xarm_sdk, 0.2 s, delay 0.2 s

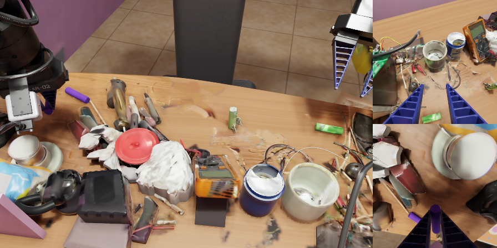R 314 -318 76, -10 -4 -99, 38 -92 0, 16. L 304 229 170, 74 -29 -61, -36 -93 0, 38. Camera 674 4 501, -63 -8 -78, -11 99 -1
right.set_servo_cartesian([313.7, -318.5, 75.8, 179.9, 6.4, 22.4])
right.set_gripper_position(133)
left.set_servo_cartesian([304.2, 228.8, 169.9, 180.0, -52.5, -21.3])
left.set_gripper_position(314)

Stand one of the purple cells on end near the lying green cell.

right.set_servo_cartesian([309.2, -272.1, 117.4, 180.1, -0.8, 31.2])
right.set_gripper_position(0)
left.set_servo_cartesian([304.1, 228.9, 169.8, 179.9, -52.6, -21.3])
left.set_gripper_position(325)
